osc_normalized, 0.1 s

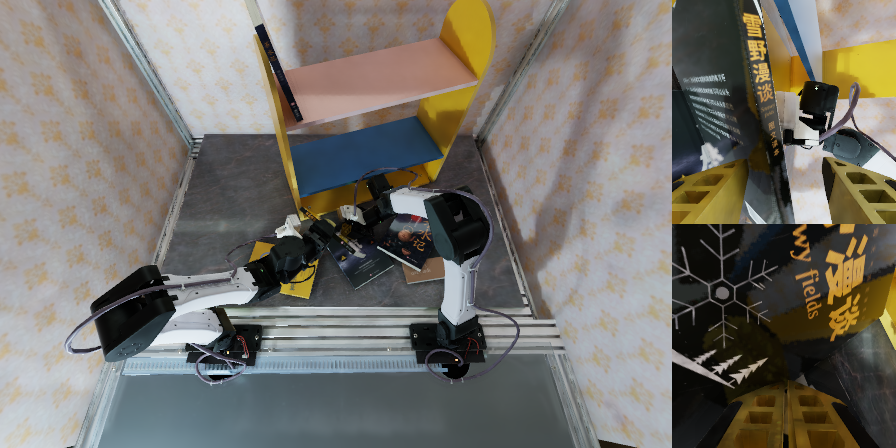R 313 -30 26, -17 76 -63, 98 20 -2, 0. L 255 20 153, 76 -58 -29, 14 -30 94, 50. Camera -112 1 854, 48 0 -87, -1 -100 0

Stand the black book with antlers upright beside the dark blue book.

[0.000, 0.004, 0.000, -0.005, 0.000, 0.000, 1.00, 0.001, 0.011, -0.039, 0.045, 0.055, 0.009, 0.09]
